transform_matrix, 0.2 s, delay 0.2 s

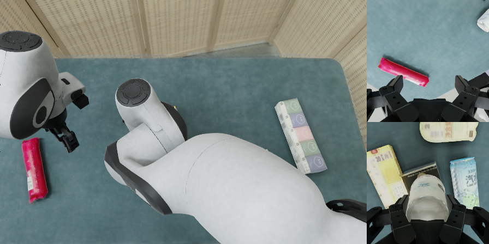R 462 54 112, 0 0 -100, -100 -2 -1, 60. L 428 287 224, -22 18 -96, -64 -77 0, 85. Camera 235 -37 870, 35 -2 -93, 0 -100 2
right matrix: 0.020 -1.000 0.005 0.462 -1.000 -0.020 0.001 0.054 -0.001 -0.005 -1.000 0.112; gripper: 0.060
left matrix: 0.733 -0.642 -0.223 0.428 -0.615 -0.766 0.184 0.287 -0.289 0.002 -0.957 0.224; gripper: 0.085

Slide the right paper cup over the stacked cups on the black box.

right matrix: 0.021 -1.000 0.001 0.462 -1.000 -0.021 -0.001 0.054 0.001 -0.001 -1.000 0.111; gripper: 0.062
left matrix: 0.734 -0.642 -0.223 0.428 -0.615 -0.767 0.184 0.287 -0.289 0.002 -0.957 0.224
